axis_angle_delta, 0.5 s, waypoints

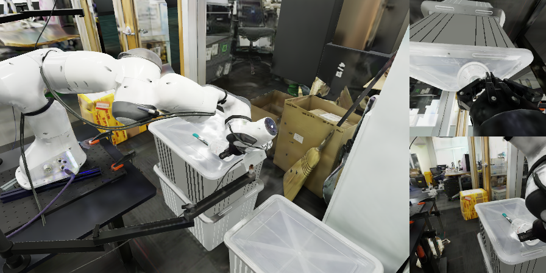R 572 -248 48, -1 65 -76, -100 -1 0, 7. Camera -122 -879 792, 56 61 -56, 74 -67 1

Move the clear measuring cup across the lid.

position: -0.3 -0.2 -0.1; rotation: -0.95 -0.07 0.29 0.7; gripper: 4.6
